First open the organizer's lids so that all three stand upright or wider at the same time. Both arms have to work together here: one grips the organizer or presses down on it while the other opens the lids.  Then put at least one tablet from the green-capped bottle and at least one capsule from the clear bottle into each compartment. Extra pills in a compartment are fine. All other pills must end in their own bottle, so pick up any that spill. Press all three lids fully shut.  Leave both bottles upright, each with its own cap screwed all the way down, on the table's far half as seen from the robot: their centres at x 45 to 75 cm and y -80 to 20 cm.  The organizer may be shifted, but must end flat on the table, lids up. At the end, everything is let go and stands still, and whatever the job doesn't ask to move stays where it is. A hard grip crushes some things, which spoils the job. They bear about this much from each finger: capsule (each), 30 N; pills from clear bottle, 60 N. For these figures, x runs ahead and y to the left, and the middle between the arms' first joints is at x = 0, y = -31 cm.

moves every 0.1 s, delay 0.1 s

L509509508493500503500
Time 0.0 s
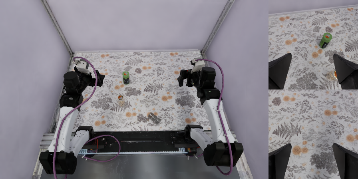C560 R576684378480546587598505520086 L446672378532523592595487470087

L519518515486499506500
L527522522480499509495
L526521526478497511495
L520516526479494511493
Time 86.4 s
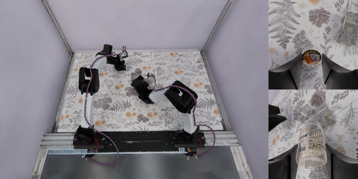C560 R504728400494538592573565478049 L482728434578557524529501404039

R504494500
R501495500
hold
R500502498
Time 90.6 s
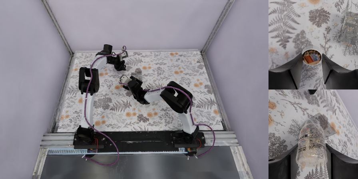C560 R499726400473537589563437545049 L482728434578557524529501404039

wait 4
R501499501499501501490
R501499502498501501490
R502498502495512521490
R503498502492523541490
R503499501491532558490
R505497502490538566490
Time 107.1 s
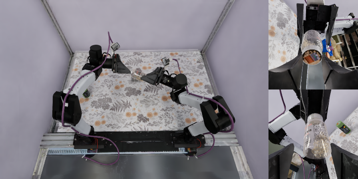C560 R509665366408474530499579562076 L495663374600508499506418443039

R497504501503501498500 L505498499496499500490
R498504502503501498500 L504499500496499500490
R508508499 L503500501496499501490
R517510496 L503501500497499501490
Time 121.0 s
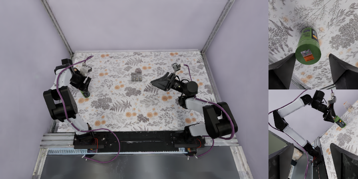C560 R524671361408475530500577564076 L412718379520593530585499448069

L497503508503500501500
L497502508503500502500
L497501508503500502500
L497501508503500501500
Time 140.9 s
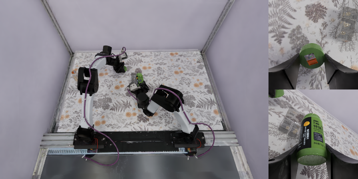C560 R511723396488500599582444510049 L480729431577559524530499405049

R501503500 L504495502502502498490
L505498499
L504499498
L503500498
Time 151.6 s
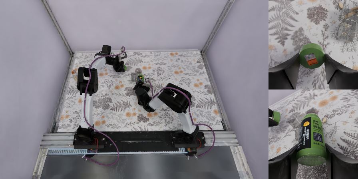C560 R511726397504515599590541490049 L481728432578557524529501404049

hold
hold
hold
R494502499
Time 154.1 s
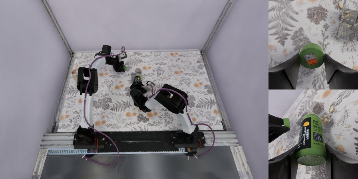C560 R504727396509517598569570481049 L481728432578557524529501404049

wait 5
R500500500500493478490
R500500500500487455490
R499499500500481436490
R496498500500477427490
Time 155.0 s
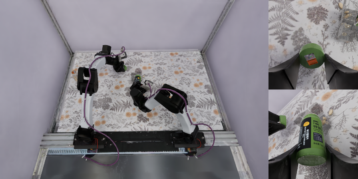C560 R505728396509515598583553484049 L481728432578557524529501404049

R494496500500474422490
R493494500500473420490
R492493501501478441490
R492493501502485464490
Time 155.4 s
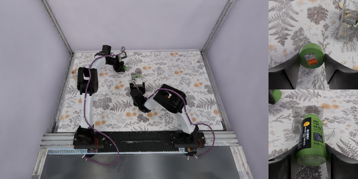C560 R506729396499515599599485503049 L481728432578557524529501404049

R492495501502490482490
R492495501502493492490
R491494501502494498490
R491493501502495501490
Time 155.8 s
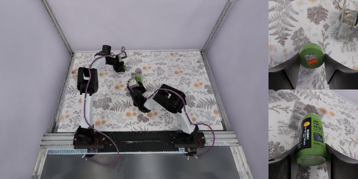C560 R507729396495516599592461510049 L481728432578557524529501404049

R492494501501496502490
R494495500501497502490
R496497500
R498497500
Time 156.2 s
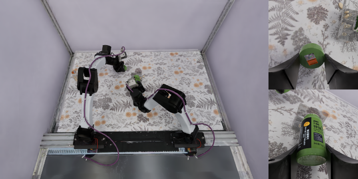C560 R505728396491515598591461514049 L481728432578557524529501404049

R500498500
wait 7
R502498501499501501490
R502497501497501501490
R501497501498495479490
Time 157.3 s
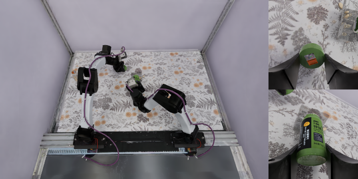C560 R504728396491515598591462514049 L481728432578557524529501404049

R501497501498488458490
R500494502499488461490
R499493502500491472490
R499492502500495485490
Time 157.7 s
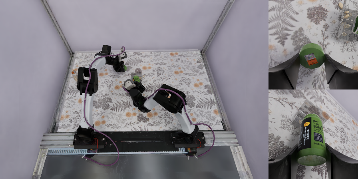C560 R505729396488520597577440522049 L481728432578557524529501404049

R499492502500497492490
R499493502500498496490
R499493501
R499493501
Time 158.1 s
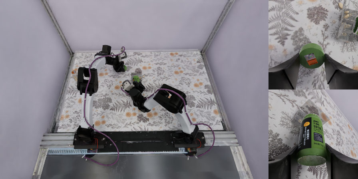C560 R505728396486521597570433524049 L481728432578557524529501404049

R500494502
R500496502
hold
hold
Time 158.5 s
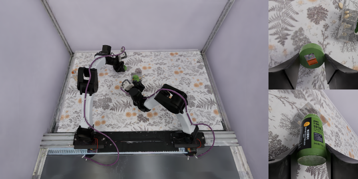C560 R505726396486521597570433525049 L481728432578557524529501404049

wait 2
R500500500499501500490
R500499501498501500490
R501499501498508522490
R502499501498515545490
R503499500499522564490
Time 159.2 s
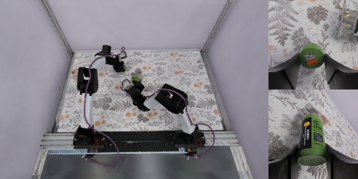C560 R504727396486522597574438525049 L481728432578557524529501404049

R506498501499527574490
R508498501500529579490
R509498501500531581490
R510500501500531582490
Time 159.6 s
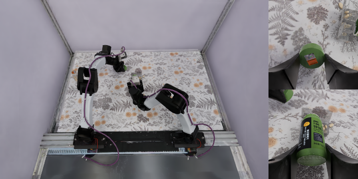C560 R502726396494519598600497507049 L481728432578557524529501404049

R511503499499531581490
R512505499499524559490
R513507498499518538490
R513507498499512520490
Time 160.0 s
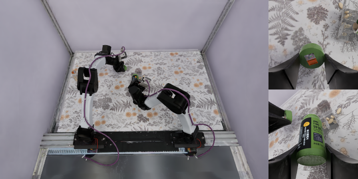C560 R501725397503520598579560485049 L481728432578557524529501404049

R513506499500508509490
R513506499500506503490
R513505499500506500490
R513506499500505499490
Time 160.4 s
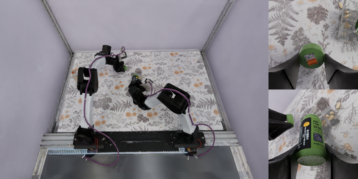C560 R501725397505521598569570481049 L481728432578557524529501404049

R512506499499505498490
R510506498499503498490
R508507497499502497490
R505506497
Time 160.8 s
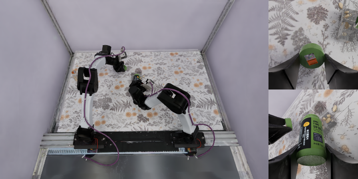C560 R503725397509521597568570479049 L481728432578557524529501404049

R502503498
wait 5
R492501499
R487501499
R485501499500499500490
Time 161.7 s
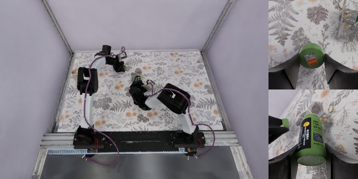C560 R504726397510521597569569478049 L481728432578557524529501404049

R484500500
R482500501
R482501502
R482503502501500501490
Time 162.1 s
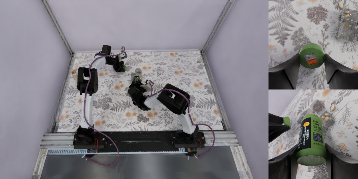C560 R502725396510521597569569478049 L481728432578557524529501404049

R482505502
R483508501
R486507502501493478490
R488506502501486457490
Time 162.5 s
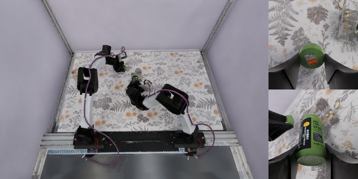C560 R499725396509520597570568479049 L481728432578557524529501404049

R489504502501480438490
R488502502501476429490
R486501502500473425490
R484501502500471422490
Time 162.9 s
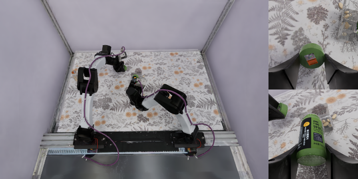C560 R501726396505517598597522491049 L481728432578557524529501404049

R483502502500470421490
R482502503500469420490
R482502503500476442490
R482502503500483464490
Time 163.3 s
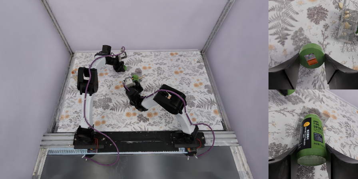C560 R502726396494519598586452514049 L481728432578557524529501404049

R483504502500489482490
R483505502500492492490
R483505502500493496490
R482505502499494499490
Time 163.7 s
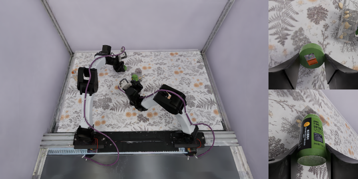C560 R502725396491520598571433521049 L481728432578557524529501404049

R485505501499495500490
R489502500500497501490
R495500500
hold
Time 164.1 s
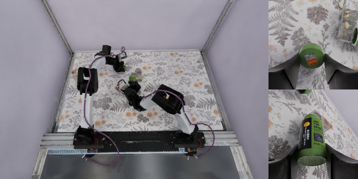C560 R498726396486521597569432525049 L481728432578557524529501404049

hold
R501498501
R501498501
R501498501
R501498501
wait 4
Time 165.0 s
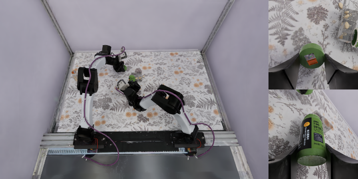C560 R497727396486521597569432525049 L481728432578557524529501404049

hold
hold
R502495499503501504490 L501488495496499497490
R502490499506502507490 L502476490492499494490
R503488498509503510490 L503466484488499491490
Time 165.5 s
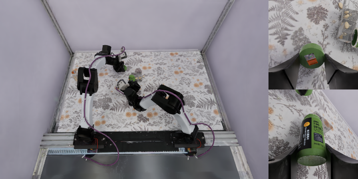C560 R497725397485519597571433524049 L481728432578558523529500404049

R505491496511504510490 L506455480487499489490
R506501494511504509490 L506447478487499487490
R507510492510504508490 L505443476487499486490
R517500495507502504490 L505442475487498485490
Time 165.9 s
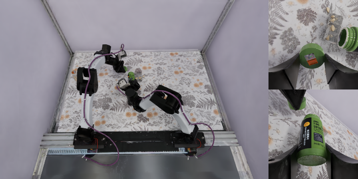C560 R496721398487506599580442514049 L482723426581556516529485406049

R527484499504501502490 L504443475486498485490
R532469499505493500490 L504446473486498485490
R530457499507486501490 L504451470484499485490
R525450497510478502490 L504455467483499486490
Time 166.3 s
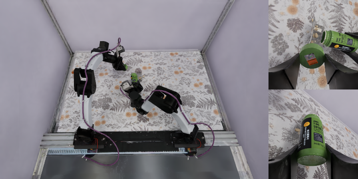C560 R503722397487503599580442512049 L484710420587548513529472408049

R517452492511473502490 L504458466482499486490
R512458487511470500490 L504459466482499486490
R509461483511469499490 L504458466482499486490
R507460480512468499490 L505457467483499486490
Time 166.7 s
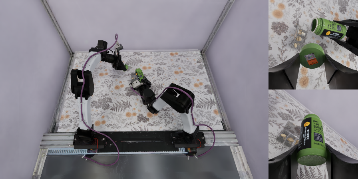C560 R512710397469496595579443523049 L486701411591541508527457414049

R507460477512468499490 L505457467483499486490
R506461474512467499490 L506457468484499485490
R505462471512467499490 L508457470485500485490
R504465468512467498490 L508457471486500485490
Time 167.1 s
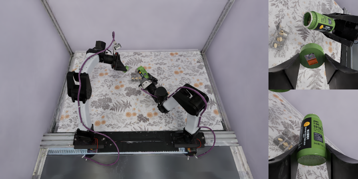C560 R518700395448487584572441535049 L487692402594533504524441423049

R503468465511466498490 L509456472487500485490
R502471463510466497490 L509457471487501485490
R502473461509466497490 L509456471487501485490
R500476458508466497490 L510456472488501486490
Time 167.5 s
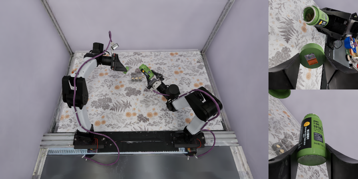C560 R523688390429478567562436544049 L488683393597522504519427434049

R499480456507466497490 L511457472488502486490
R497481452504470496490 L511458473491502488490
R496479450502475497490 L511460475494502490490
R496483455500482497490 L508466480498502493490
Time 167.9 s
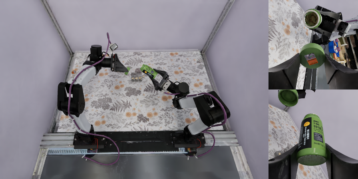C560 R525677383415472544550430551049 L491674385599512503511417445049

R492490461497488497490 L508471483500502495490
R488505471491492496490 L506477486501502497490
R487514478488495495490 L506484487
R488516483488497495490 L505489489
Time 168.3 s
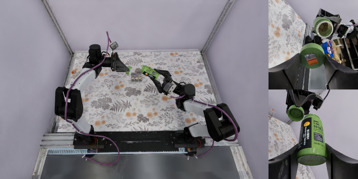C560 R523665371411468531544426551049 L493666380600507501507416446049

R490518491489500496490 L505491490
R491519496490502496490 L505493492
R492519499491502497490 L505493493
R493516500493503497490 L504494494
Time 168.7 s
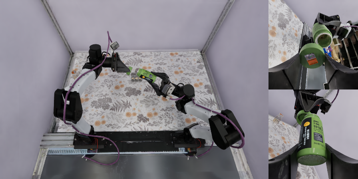C560 R519665367409471529541428556049 L495664377600507500506416446049

R496512501495503498490 L503495496
R495509500496503498490 L505496497
R495507500497503498490 L506497497
R495506499497503498490 L507498497
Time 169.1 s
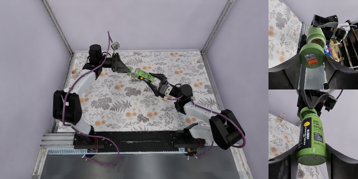C560 R517667366409473530540429558049 L496663375600507499505416446049

R497505500498502498490 L505498498
R499504501499502499490 L503498501502497500490
R501503502 L502497502502497500490
R501503502 L502498502502498500490
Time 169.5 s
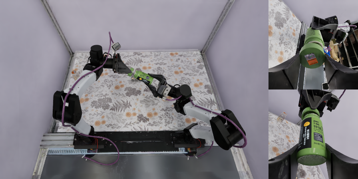C560 R516667366409474531540430559049 L497663374600507499505415447049

R500503501 L502498502
R500503501 L502499501
R500503501 L501498501
R500503501
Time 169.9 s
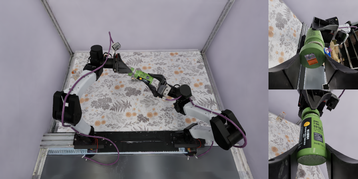C560 R516667366409474532541430558049 L497663374600507500506416446049

R500503500
R500503500
R500502499
hold
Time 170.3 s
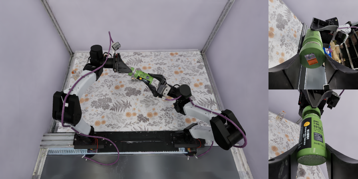C560 R516668366409474533541430558049 L497662375600507501506416446049

hold
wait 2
R495498500
R491497501
R491497502499501500490
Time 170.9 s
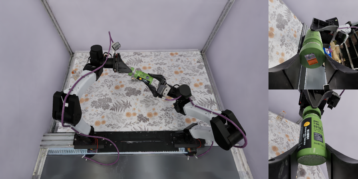C560 R516668366409475532540430559049 L497662375600507501506416446049

R492496505
R493494508
R492493509
R490493509
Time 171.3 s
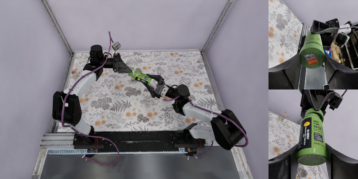C560 R514668366409475534541430559049 L497662374600507501506416446049

R488493506
R487496505
R491497503
R493497502
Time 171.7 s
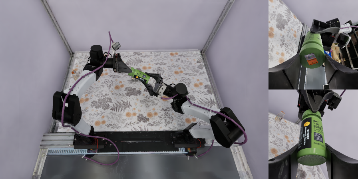C560 R511667367410475535542431558049 L497662374600507501506416446049

R495498502
R495498501
R495498501
R495498501
R496498501
R498499500
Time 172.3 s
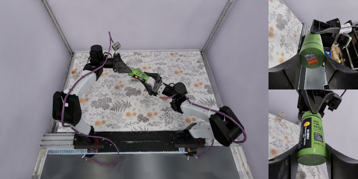C560 R510666368410475535542430558049 L497662374600507501506416446049

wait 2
R496498501
R492497503
R491496503
R491496502 L502500499
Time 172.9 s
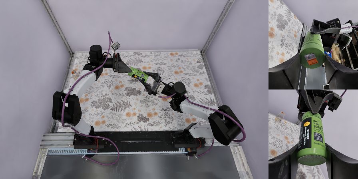C560 R509666369409475534541430559049 L496662375600507502507416446049

R494497500482494507490 L504500497
R495497500464489515490 L505501497
R496497500447483521490 L506501497
R497498499438480525490 L506501497
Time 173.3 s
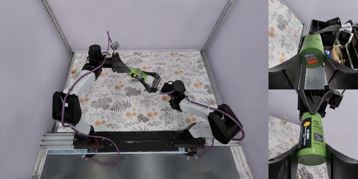C560 R508666369409475534542443571049 L495662375600507502507416446049

R498498498433479527490 L506501496
R498497497431479527490 L506501495
R498497496429478528490 L506501495
R497497496429478528490 L505501495
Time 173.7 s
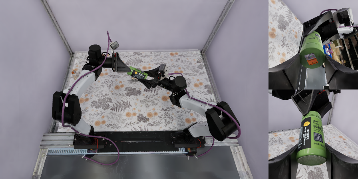C560 R508667369409475533533503594049 L496662376600507503507416446049

R497497496428478529490 L505501495
R497496496427478529490 L505501495
R497496496445484522490 L505501495
R497495496463489514490 L505501495
